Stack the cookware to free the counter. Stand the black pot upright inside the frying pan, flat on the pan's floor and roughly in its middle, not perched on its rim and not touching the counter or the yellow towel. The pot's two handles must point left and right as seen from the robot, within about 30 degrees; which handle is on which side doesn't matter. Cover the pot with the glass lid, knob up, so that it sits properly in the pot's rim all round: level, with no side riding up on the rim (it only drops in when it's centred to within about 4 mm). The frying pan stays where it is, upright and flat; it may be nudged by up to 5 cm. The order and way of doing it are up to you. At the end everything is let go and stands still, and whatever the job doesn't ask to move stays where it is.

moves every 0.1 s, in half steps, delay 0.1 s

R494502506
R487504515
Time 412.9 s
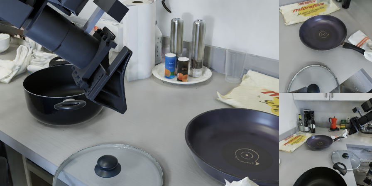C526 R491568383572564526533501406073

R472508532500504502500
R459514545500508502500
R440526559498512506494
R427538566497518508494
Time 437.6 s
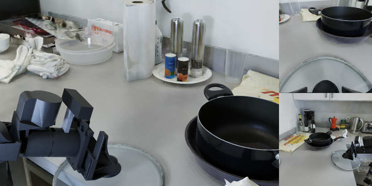C526 R485613396581536547550501413072

R512494501505504492500
R512490501505504492500
R512488501504504494500
R510488501504502496500
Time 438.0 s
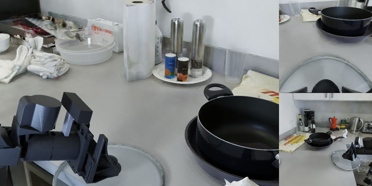C526 R485614396581535547550501413072

R510488501
R510490501
R510490499
R508492499
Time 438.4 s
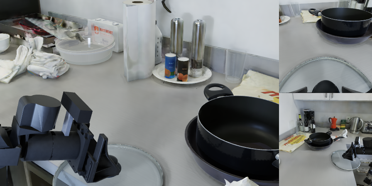C526 R485614397581534547550501413072

R506494500
R504496502
R504496500
R504496500
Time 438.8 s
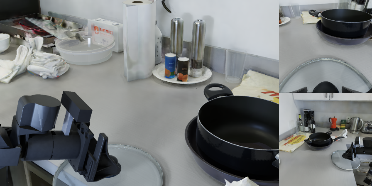C526 R486613397582533547550501413072

R504496502
R504496500
R504496500
hold
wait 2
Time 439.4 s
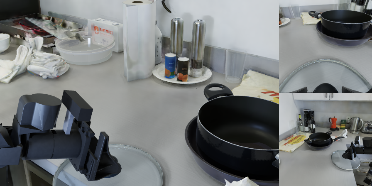C526 R486613397582532547550501413072

hold
R500502500500500500460
R498502500500500500460
R498502500500500500460
R498502500500500500460
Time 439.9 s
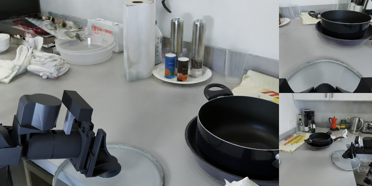C526 R486613397582532547550501413043

R498502500500500500460
R498502500500500500460
R498496500
R498490500
R498472500
R498456500
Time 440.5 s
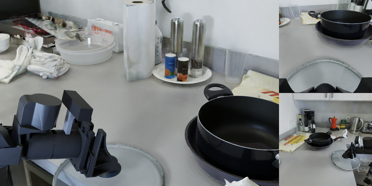C526 R486613397582533547550501413042

R502424502
R508392505
R515358509505500492490
R521330512509500485490
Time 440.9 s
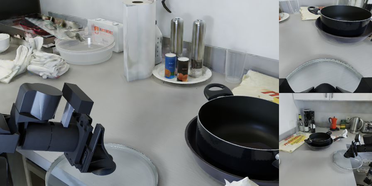C526 R484608395579540546549501413042

R521318512509500483490
R517322509509500485490
R510346505507500487490
R506366502507500487490
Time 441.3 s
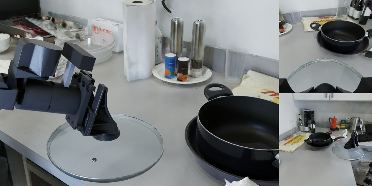C526 R487587397580538546550501413042

R502394500507500487490
R502408500507500487490
R504418500509500485490
R508420503511500481490
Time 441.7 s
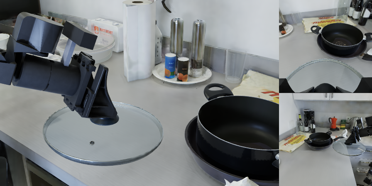C526 R486580396579543545549501413042

R512420505512500477490
R515418507514500475490
R517416509514500475490
R519414509514500473490
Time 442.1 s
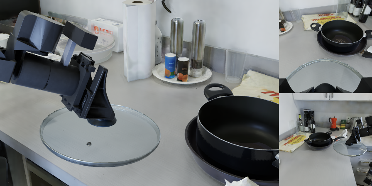C526 R485581396578545544549501413042

R517418509514500475490
R515434507512500479490
R512458505509500483490
R510482505505500492490
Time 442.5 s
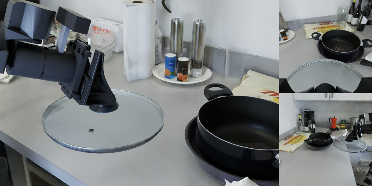C526 R487572397581536546549501413042

R506496504
R502502502
R502506502
R500506502
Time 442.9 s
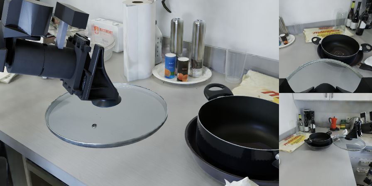C526 R488570397582532547549501413042

R500506502
R500508502
R500508502
R506502502
R514498503
R533490508498502502490
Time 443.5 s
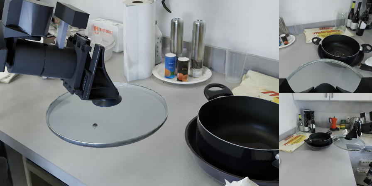C526 R488570397582533547549501413042

R549478512
R572466519500504496490
R586464520502506496490
R604470524502506494490
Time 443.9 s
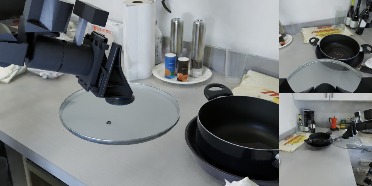C526 R496569399582535545548501412042

R614474525502506494490
R620478527502506494490
R623480529502506494490
R623480529502506494490
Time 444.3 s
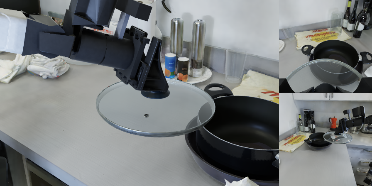C526 R515569404584536542544502410042

R621480529502506494490
R618482527502506494490
R614484525500508496490
R610488524500508498490
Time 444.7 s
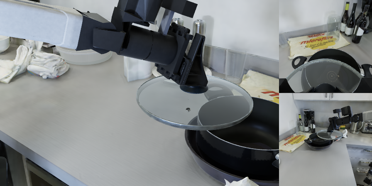C526 R536568409585534539541502409042

R604496520498508500490
R591510513496508504490
R583524508494508506490
R568536503495508510490
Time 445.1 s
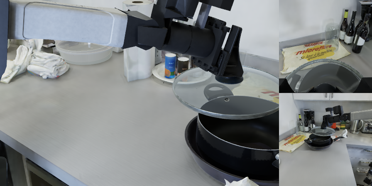C526 R555566415588528539540502408042

R560544501495508510490
R544544501495508510490
R534542499495506510490
R522534496495506508490
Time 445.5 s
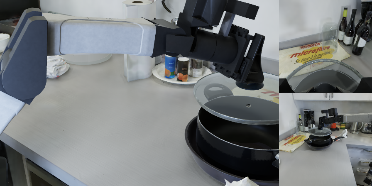C526 R566571417588529537538501408042

R514526493495506508490
R503518490496506506490
R499510490496504506490
R497506488496504504490
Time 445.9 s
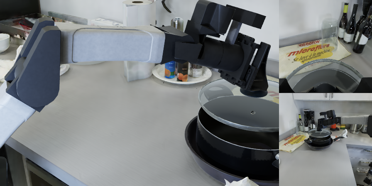C526 R569575418588531536538501408042

R497506490496504504490
R497504490496504504490
R497504490496504504490
R497504490496504504490
R495504492498504504490
R498504494
R498502496
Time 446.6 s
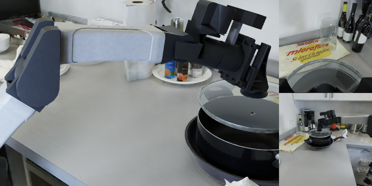C526 R569576417588533535537501407042

hold
hold
R500496500
R500494500
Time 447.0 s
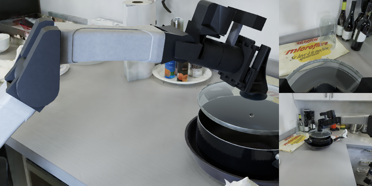C526 R569577417588534534536501407042

R500494500
R500494500
R500494502
R500494502
R500494502
R500496502
R500496502
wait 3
R500502500
R500508500
R502514500
R502520500
R502522500
R502528500
R502532498
R500534498
R500532498
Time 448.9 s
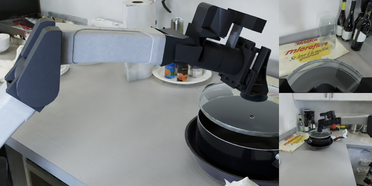C526 R569578417588533534536501407042

R500528498
R500524498
R502520500
R500520500
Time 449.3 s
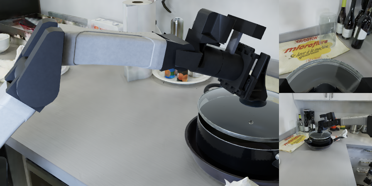C526 R569581417588534534536501407042

R500522498
R500526498
R498528498
R498524498
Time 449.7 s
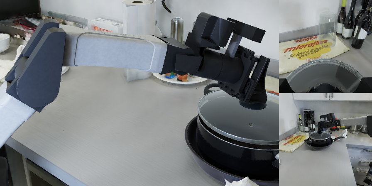C526 R569583417588534534536501407042

R500524498
R500522500
R502520500
R502524500
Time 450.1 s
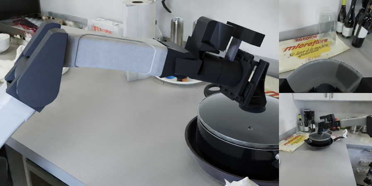C526 R569584417588534534536501407042

R502528500
R500534500
R498540498
R498542498
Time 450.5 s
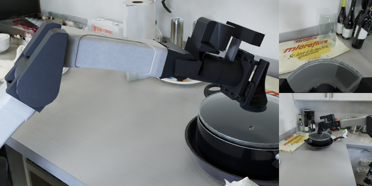C526 R570584417588532534536501407042

R498542498
R498536500
R500532500
R498532500
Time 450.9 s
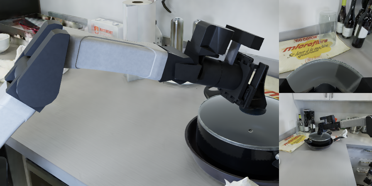C526 R570586417588532534536501407042

R498534498
R498534498
R498534498
R496534498
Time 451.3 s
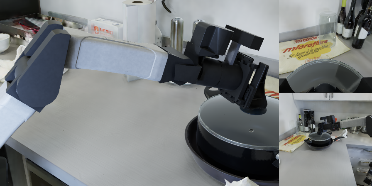C526 R570586417589531534536501407042

R494534496496500506490
R492534497495500508490
R492534495495500510490
R490534495495500512490
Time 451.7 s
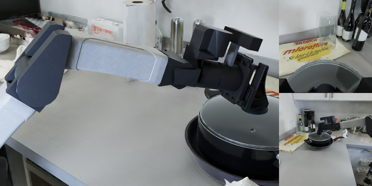C526 R571586417589528535536501407042

R490532495495500512490
R490532495495500512490
R492532495495500510490
R492532495495500510490
R492532495495500510490
R492530497495500510490
R492530497495500510490
R492530497497500510490
R492530497497500510490
R492528497497500510490
R492528497497500510490
R500500500500500500490
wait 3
R500496500
R500492500500500504490
R500482500498500506490
R500474500496500506490
R502464500498500504490
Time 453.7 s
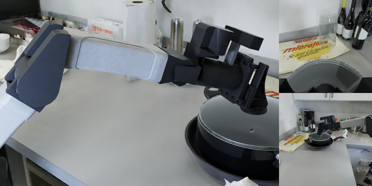C526 R570586417588532534536501407042

R506452504
R504440502504500494490
R508424503505500488490
R510416505507500483490
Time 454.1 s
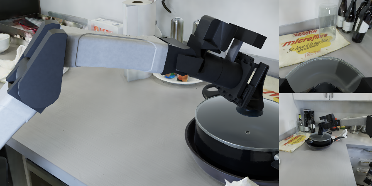C526 R567587415585541533536500407042

R510412505509500481490
R515414507510500477490
R517418507510500475490
R517418507510500475490
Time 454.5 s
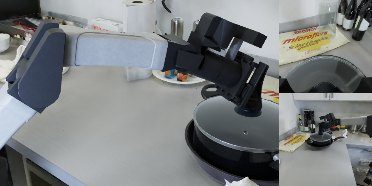C526 R566587415584544532536500407042

R517418507510500475490
R517418507510500475490
R517418507510500475490
R517418507510500477490
R517420507510500477490
R517420507510500477490
R517422507510502477490
R517422507510502477490
R517424507510500477490
R515428509508500477490
R517436509508500479490
R517450511507500481490
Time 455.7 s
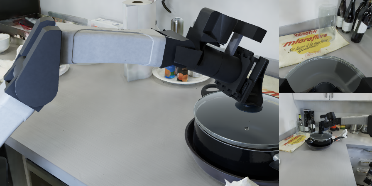C526 R566582415585541533536501407042

R515468511505500486490
R511482509503500492490
R507490508
R504494506
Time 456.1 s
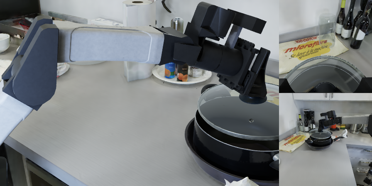C526 R568578415587535534536501407042

R504498506
R502504504
R502510502
R502518500
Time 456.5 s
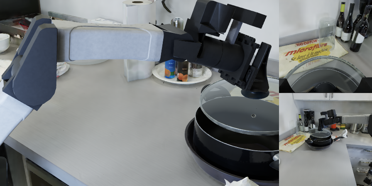C526 R569575416588532534536501407042

R500520498
R500520500
R500520500
R500518500
R500518500498500506490
R498518500497500508490
R496518502495498512490
R494522502493498519490
